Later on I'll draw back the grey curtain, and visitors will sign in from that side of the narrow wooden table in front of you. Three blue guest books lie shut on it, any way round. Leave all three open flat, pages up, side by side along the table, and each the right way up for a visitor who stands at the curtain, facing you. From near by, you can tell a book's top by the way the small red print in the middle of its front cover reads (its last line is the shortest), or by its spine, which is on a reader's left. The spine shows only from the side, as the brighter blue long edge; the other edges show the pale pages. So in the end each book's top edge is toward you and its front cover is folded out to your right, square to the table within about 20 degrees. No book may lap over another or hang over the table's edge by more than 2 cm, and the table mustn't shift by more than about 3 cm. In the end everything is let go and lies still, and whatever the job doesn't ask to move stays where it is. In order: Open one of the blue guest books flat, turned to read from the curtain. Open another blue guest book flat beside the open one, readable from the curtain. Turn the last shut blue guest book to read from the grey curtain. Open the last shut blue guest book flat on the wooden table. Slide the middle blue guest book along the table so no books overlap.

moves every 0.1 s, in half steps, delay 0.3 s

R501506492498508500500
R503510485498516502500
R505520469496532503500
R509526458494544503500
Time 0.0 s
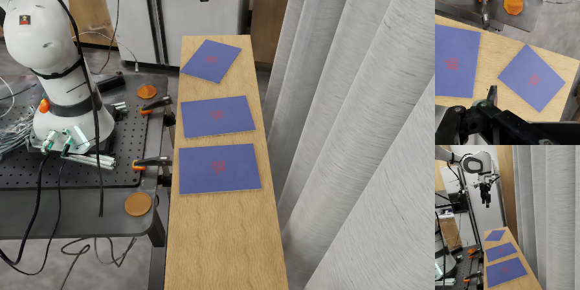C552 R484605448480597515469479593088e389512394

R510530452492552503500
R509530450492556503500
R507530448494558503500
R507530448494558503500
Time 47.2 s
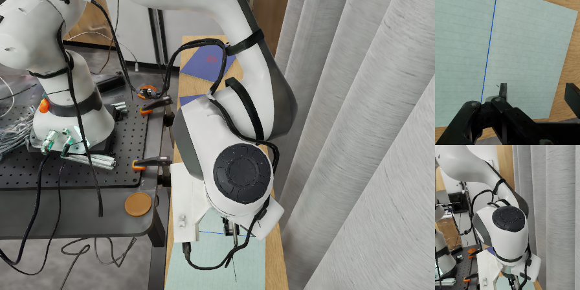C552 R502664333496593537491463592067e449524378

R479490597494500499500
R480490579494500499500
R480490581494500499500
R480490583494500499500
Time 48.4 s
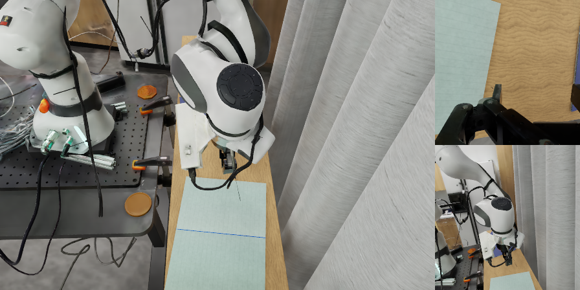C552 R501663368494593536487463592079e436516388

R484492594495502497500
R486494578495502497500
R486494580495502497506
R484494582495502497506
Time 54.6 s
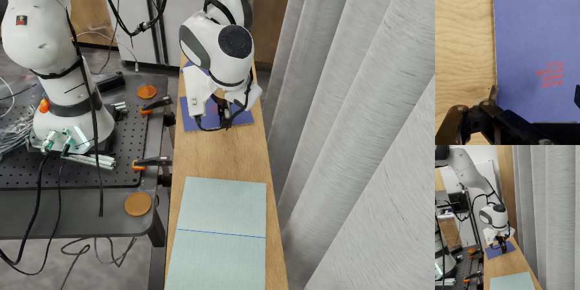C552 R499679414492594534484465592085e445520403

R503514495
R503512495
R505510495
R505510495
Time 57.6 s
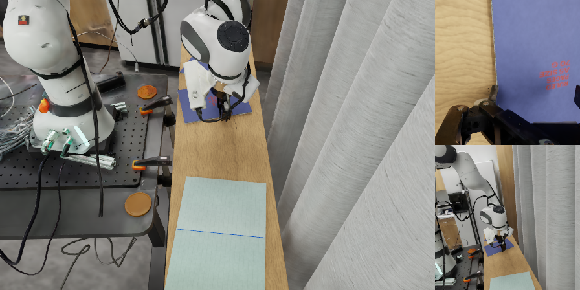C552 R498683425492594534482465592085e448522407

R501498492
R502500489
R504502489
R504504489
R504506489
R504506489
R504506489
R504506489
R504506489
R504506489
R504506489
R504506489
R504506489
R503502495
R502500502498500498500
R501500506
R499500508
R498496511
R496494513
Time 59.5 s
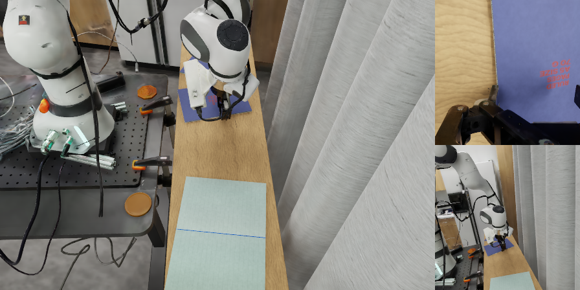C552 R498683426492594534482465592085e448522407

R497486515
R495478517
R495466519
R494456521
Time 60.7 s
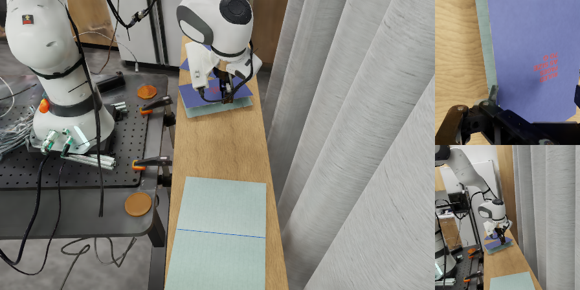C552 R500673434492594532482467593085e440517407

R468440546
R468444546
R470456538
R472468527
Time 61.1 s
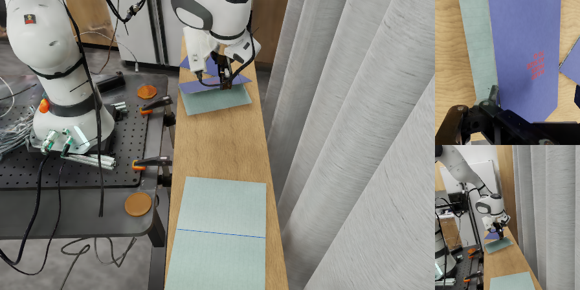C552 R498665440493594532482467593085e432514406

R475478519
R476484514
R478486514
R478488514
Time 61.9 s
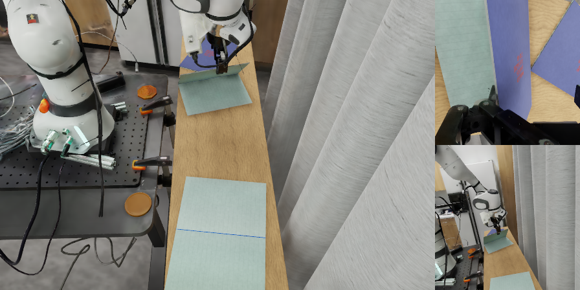C552 R496660449492594533482466592085e426513405

R487490498
R487490498
R487490498
R487490498
R491492496
R495496495
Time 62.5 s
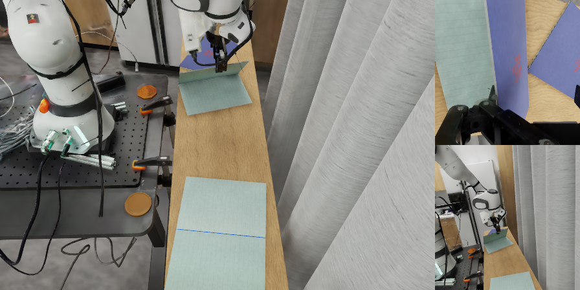C552 R495659450492594533482466592085e425512405

R497498494
R501502496
R502502498
R504502499
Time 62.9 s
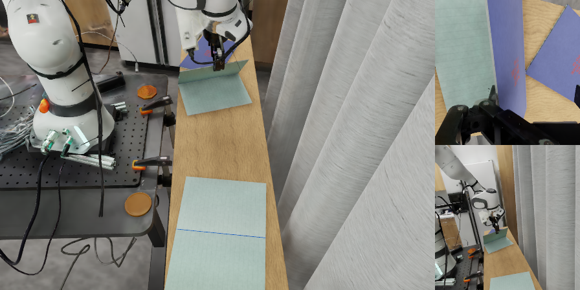C552 R493658450493594533482466592085e423512404

hold
hold
hold
hold
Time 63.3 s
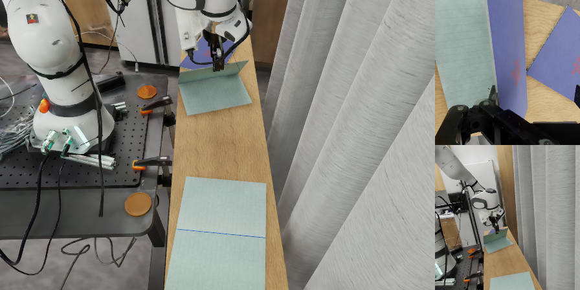C552 R493658449493594533482466592085e423512404

hold
hold
R502502502
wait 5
R487492498500500500483
R474480492500500500483
R474474492500500500465
R476468490502502500475
R480468489502502498460
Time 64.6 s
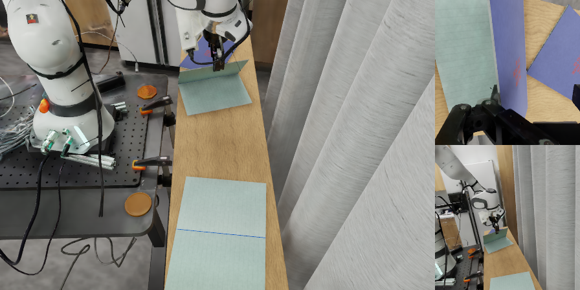C552 R493658450493594533482466592076e423512404

R484470491502502498464
R484478491498502498460
R484484491496502499467
R485492495494502499471
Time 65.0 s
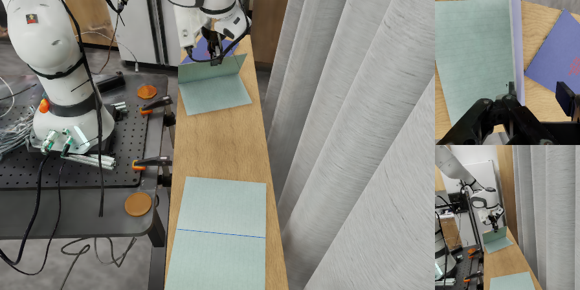C552 R492655449493594533482466592044e420511403

R483496497494502499481
R485496497496502499491
R487496494
R489496494
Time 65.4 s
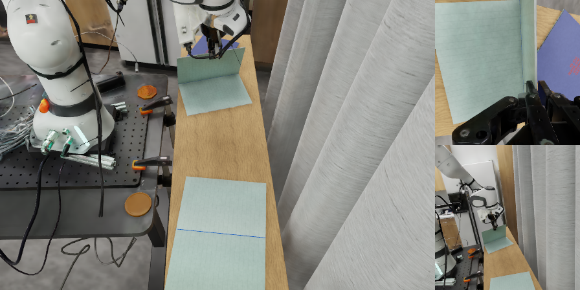C552 R492654449493595532481467593009e418511402

R488496492
R488496492
R489496494
R493496493
R497496496
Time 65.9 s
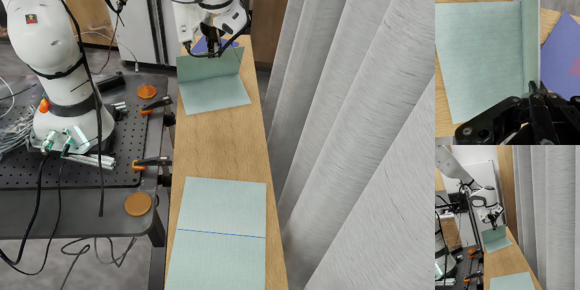C552 R491654449492595530482469593002e418511402

R504496497
R506498501
R506500501
R504500501
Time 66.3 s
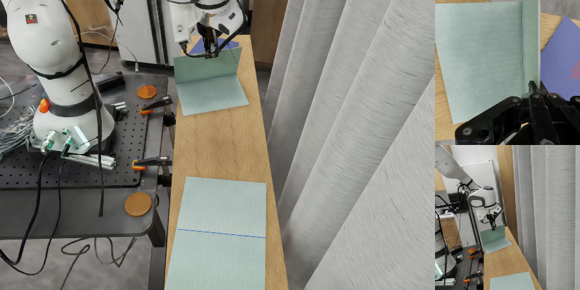C552 R490654448493595530482469593002e416511401

hold
hold
hold
hold
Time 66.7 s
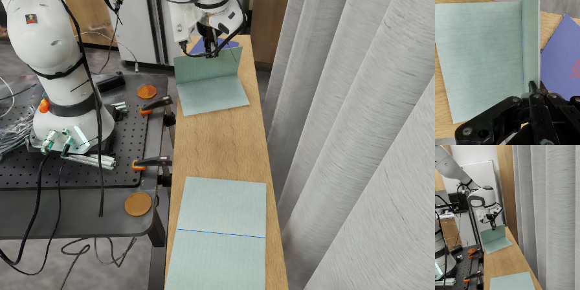C552 R490654448494595530482469594002e415510401

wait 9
R502496502493502497498
R502490500485504497498
R506482497473514497498
R509474492467522496498
R518472485467534496498
R526474477471544497498
R531482468478550500498
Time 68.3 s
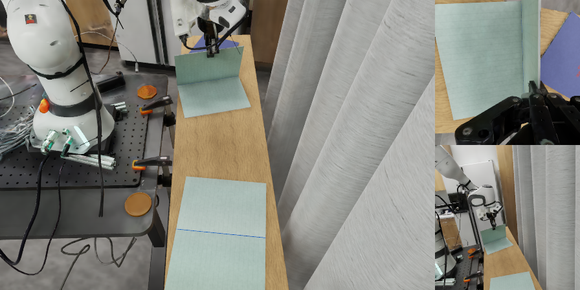C552 R491653448495598521484478596002e415510402

R532488464484554503498
R534492461487556506498
R534498463489556508498
R536502465491556508498
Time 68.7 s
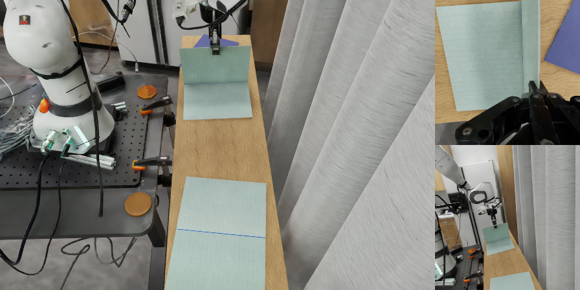C552 R496650446502600508504492600002e413510403

R537504467494556509498
R535506467496556509498
R532506466496556509498
R529506466495556507498
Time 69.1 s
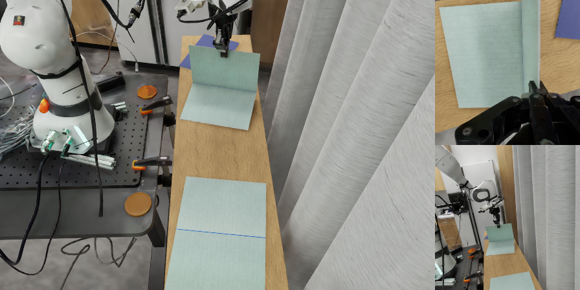C552 R502648441503600503531497595002e415511403

R526504465497556507498
R522504466499558506498
R522504462499558506498
R521504460499556508498
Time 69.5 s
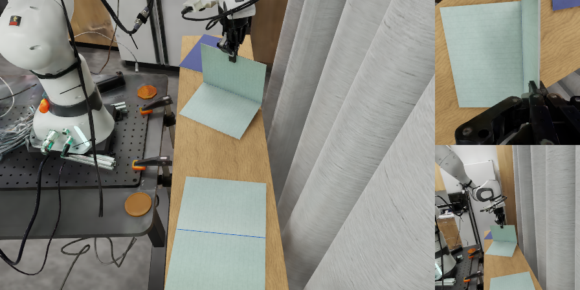C552 R508648436503600501557498582002e419511403

R519504458499556508498
R519504458499556506498
R517504458499556506498
R511504457499556506498
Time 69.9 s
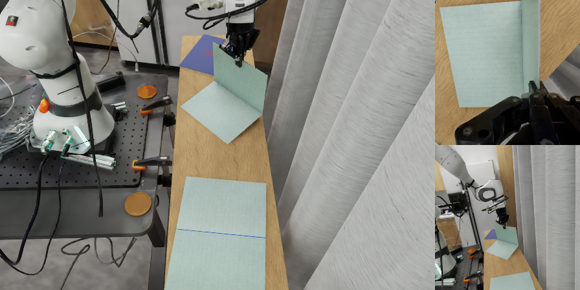C552 R513648431503600501578497563002e421511403

R507504458499558508498
R503504459499558508498
R499504460499558508498
R495504460499556506498
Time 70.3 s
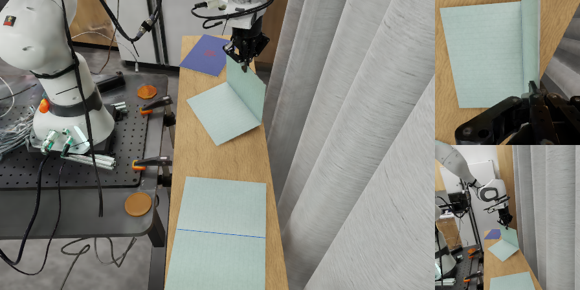C552 R516648425503600501592497539002e423512402

R491504461499556506498
R487504460499556506498
R482504458499556506498
R476504460499558506498
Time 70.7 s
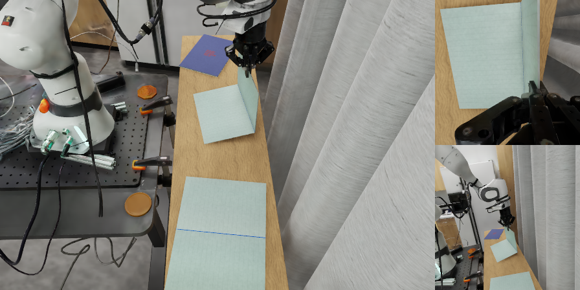C552 R518648420503600501599497511002e424512401

R472504458499558506498
R470502459499558506498
R469500461499556506498
R467498461501556504498
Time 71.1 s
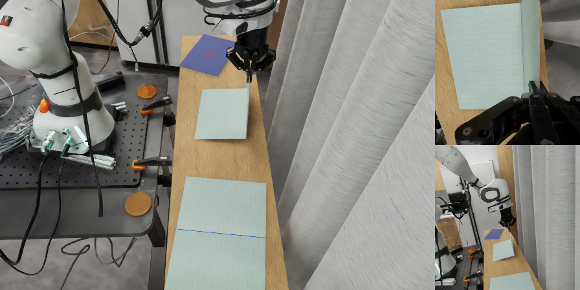C552 R518649415502600501598498483002e424512401

R465494464501558504498
R464494468501558504498
R462492472501558504498
R459494477503558504498
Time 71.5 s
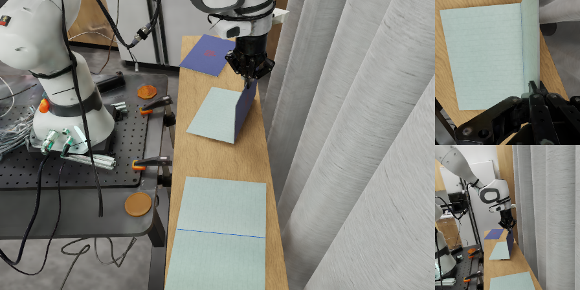C552 R517650411501600500591499459002e424512400

R458494479503558504498
R454494480503558504498
R452494482505558505498
R448494483505560505498
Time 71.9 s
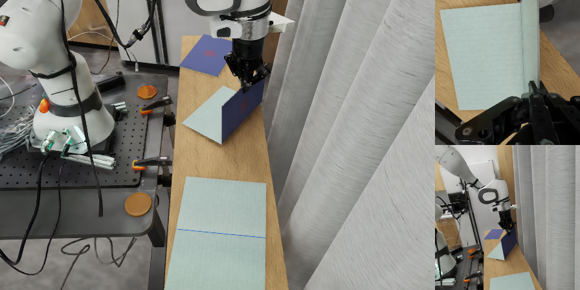C552 R514650406501600500574499433002e422511400

R446494483507560505498
R444496482507558505498
R442496482507558505498
R444496480511558506498
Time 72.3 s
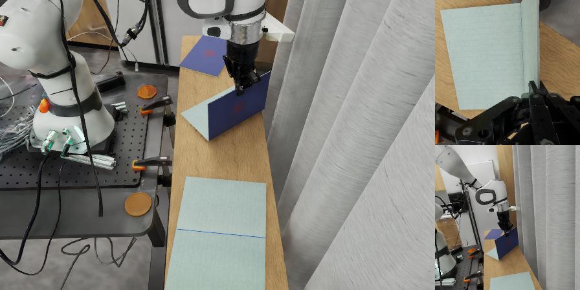C552 R511650404500600501552501415002e419511400

R443498478515558505498
R446502473523552506498e461498511
R448506469529548505498e469498508
R457510465540534505498
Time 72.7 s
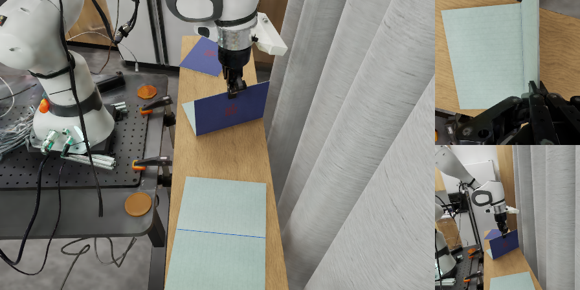C552 R505651401499600505526505404002e415510400

R465510464547520504498
R476514458541510503514
R485522452535504502500
R494538446521500502520
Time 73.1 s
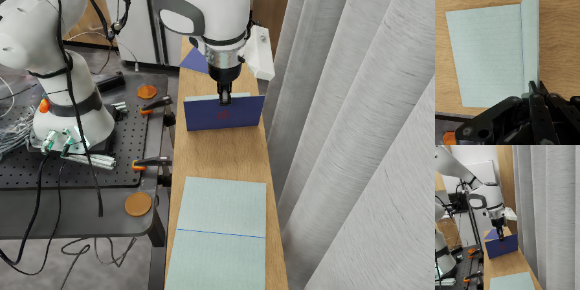C552 R500652396500598519503519402002e414510399

R500552443511500502510
R501568447507498503525
R503578447506498501517
R505570459506500501515
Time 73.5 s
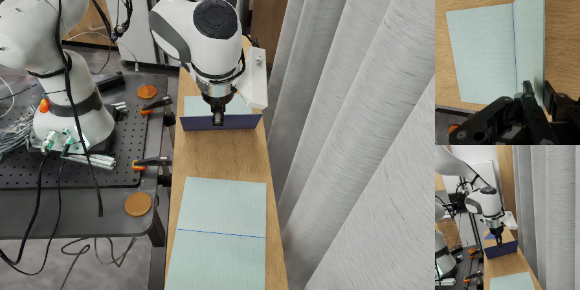C552 R497655387501595532499532405020e418511395

R503574463504500501515
R505574469504500499509
R506568475504500499507
R504562479504500499504
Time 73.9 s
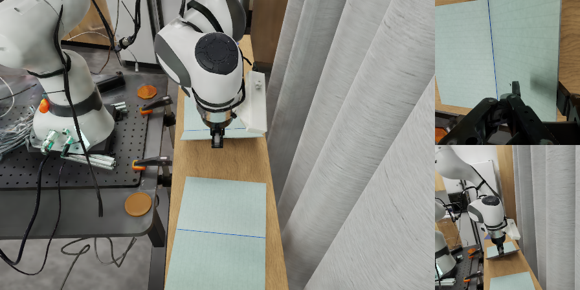C552 R497664379500595533499533405042e428513390

R503556483504500499505
R504548487
R502540489
R503530493
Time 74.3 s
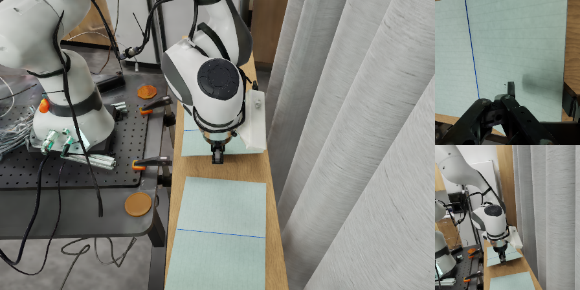C552 R497673375499595533499533405053e438516387

R503518491
R502508487
R501502484
R499500482
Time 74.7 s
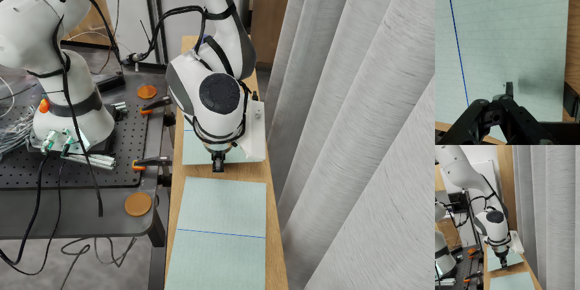C552 R497678373499594533499533406055e443519384

R497500482
R496500489
R495502495
R494502499
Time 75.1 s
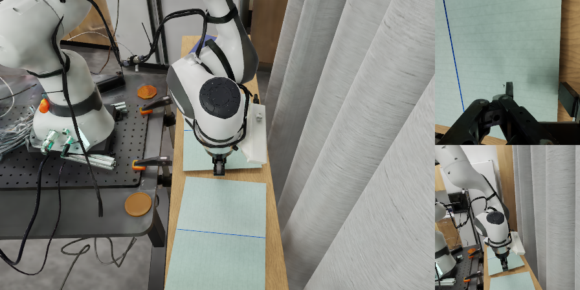C552 R498679371500595533499533405055e444520383

R492502499
R492502499
R492502499
R492502501
R494502503
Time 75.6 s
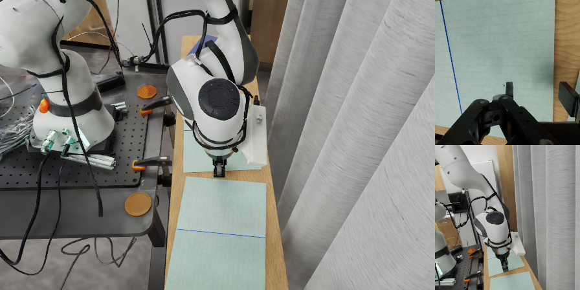C552 R499678370501595532499532405055e444520383

hold
hold
hold
hold
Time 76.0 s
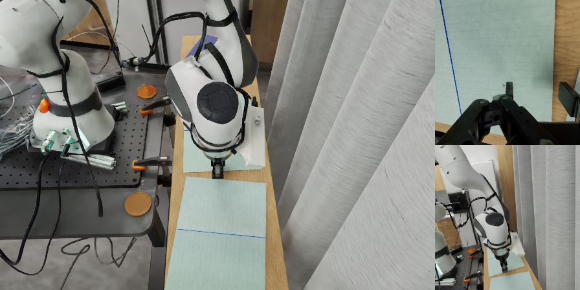C552 R497679370500594534500534406055e444520383

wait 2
R500478510500496498500
R498458521499494496500
R492430548497484492505
R485404574492474489505
R475418596489466486508
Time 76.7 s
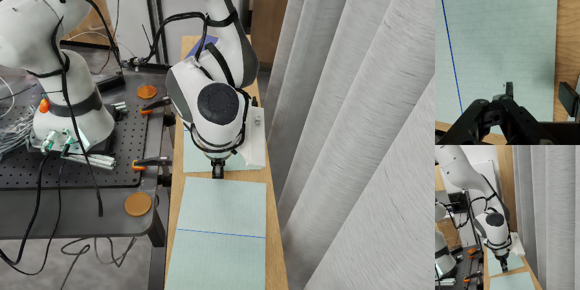C552 R497678370500594535500535406055e443519383

R466440608487466486500
R461464600487468486500
R461482590485468486500
R465492586485468484500
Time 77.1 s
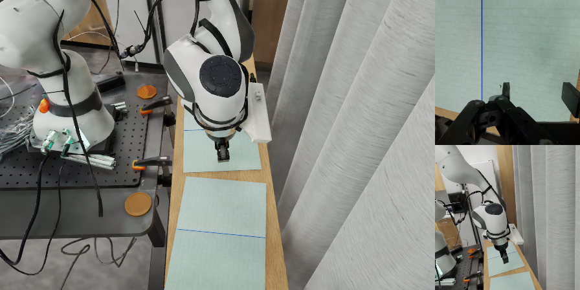C552 R499670380500594534513534407063e435515388

R469494579485468484500
R472494580485468484507
R472492582485468482507
R475492578485470482500
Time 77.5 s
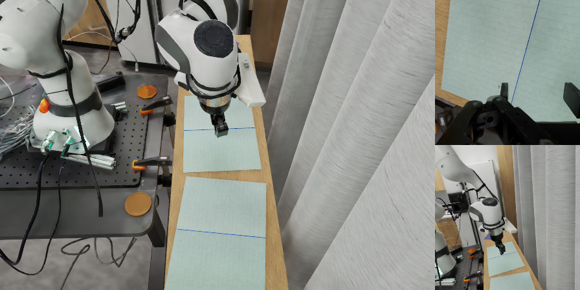C552 R495667395499595531531530410065e428513395

R473492578485468482500
R473492578485466484500
R477492573487468484500
R477492575487468484505
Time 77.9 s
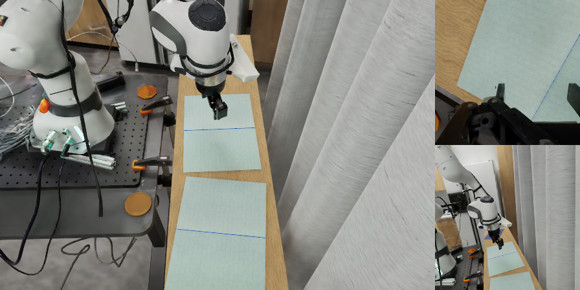C552 R492667409500596527547524415072e425512400

R479492575487466484505
R480494571485468484500
R481494575485468484500
R479496577485468484500
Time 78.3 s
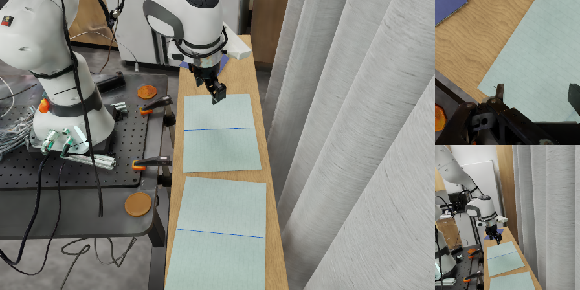C552 R489667423500597523562518424075e423512403

R481496575485470486500
R481500577485470486505
R482502580485470486505
R484504580488472488500
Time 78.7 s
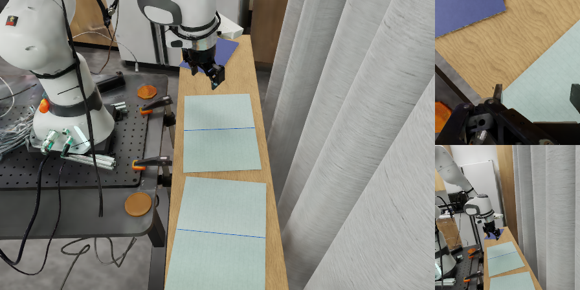C552 R486667436502598519576511436077e421512407

R485504588490470488500
R488502594492470489500
R490502593494472489500
R489504597494472491500
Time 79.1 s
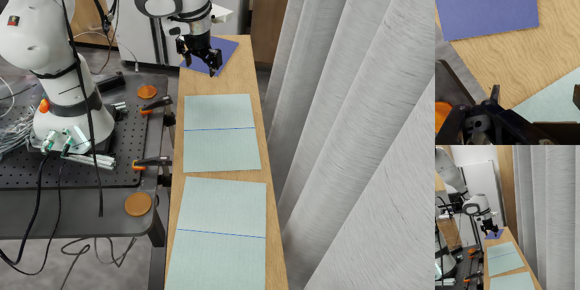C552 R483667447503599512587503450082e421512409

R488504602494470491500
R486506602495472493500
R480506605495470495505
R480506603493470497505
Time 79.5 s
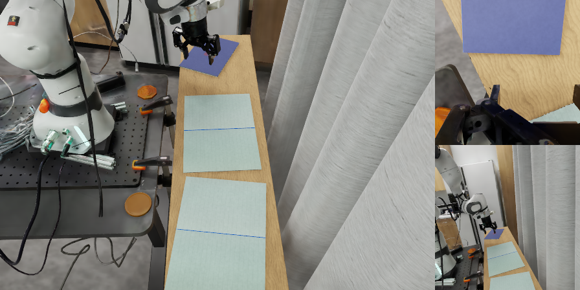C552 R481667459506600507594497467082e425513410

R483506597493472497500
R487506573496480499500
R487506565496484499500
R488506555496486499500
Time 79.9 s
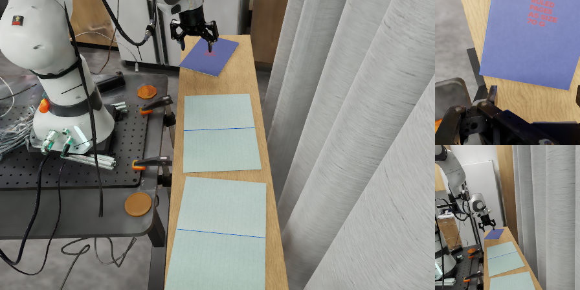C552 R479667473507600504598493483087e431515412

R489504553495486497500e504510532
R488504549497488496500e498508533
R487502543497488496500
R486500537498490498500
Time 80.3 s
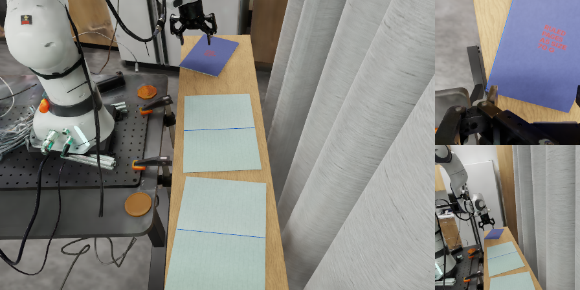C552 R478668481507600502600493493087e434517416

R490500532498490498500
R491500530498490498500
R491502530500490498500
R493502528500490498500e490504522
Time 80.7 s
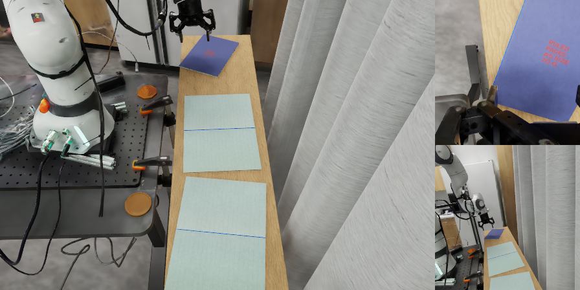C552 R477668486508600501600492498087e434518419

R494502521500492498500e489504520
R491500518
R489498516
R490498512
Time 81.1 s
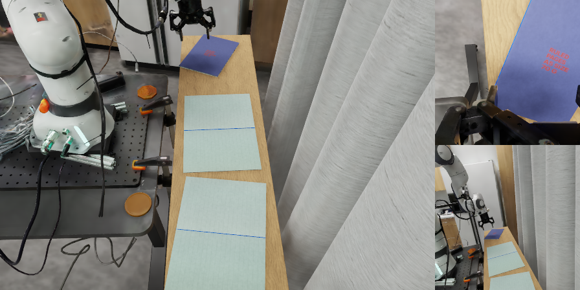C552 R477669488508600500600492501087e434519421

R492498512
R492498512
R492498512
R493500507
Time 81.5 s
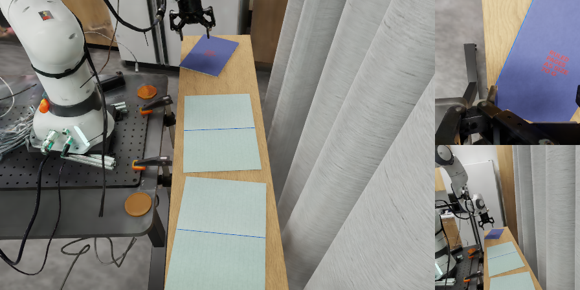C552 R477669489508600499600492502087e433519422

R496500503
hold
hold
hold
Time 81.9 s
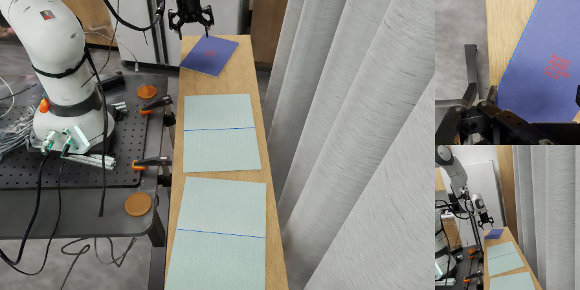C552 R476669491509600500600492503087e433519423

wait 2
R498522500
R498544500
R498562500
R496570501
R497562505e516532554
R499552508e505528552
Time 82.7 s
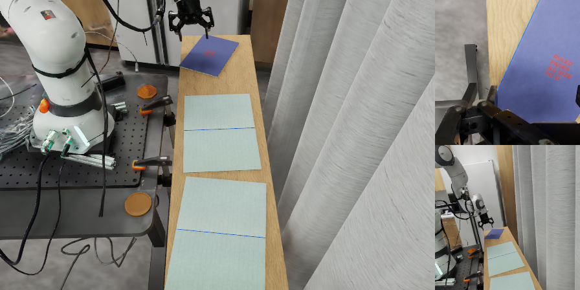C552 R476671490508600500600492504087e434520424

R500540510
R500526510
R503522508
R505518507e491512528
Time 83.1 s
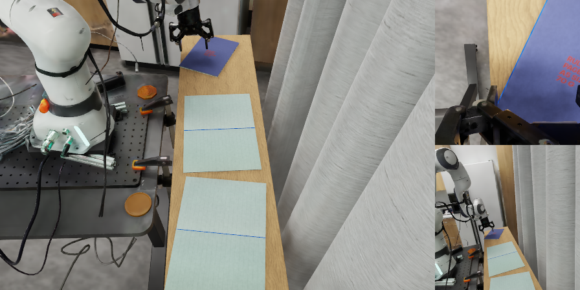C552 R475680489508600500600492503087e437524431

R503518508e487512531
R499516508
R497514509
R501512504
